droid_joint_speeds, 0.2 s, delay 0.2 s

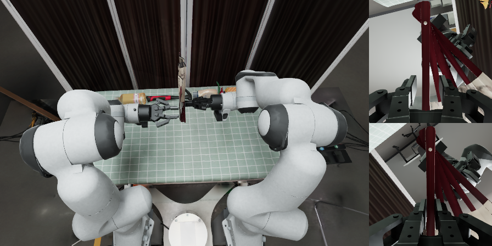R joints -22 19 22 -129 83 94 23, 486 2 264, -6 100 0, -82 -5 56, 11. L joints 24 5 -14 -144 -83 88 -63, 427 63 280, 4 -100 -1, 97 4 22, 29. Camera -114 20 1116, 50 0 -86, 0 -100 0

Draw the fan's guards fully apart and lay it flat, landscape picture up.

[-0.01, 0.00, 0.00, 0.00, 0.00, 0.00, 0.00, 1.00, -0.01, 0.00, 0.00, 0.00, -0.01, 0.01, 0.00, 0.66]
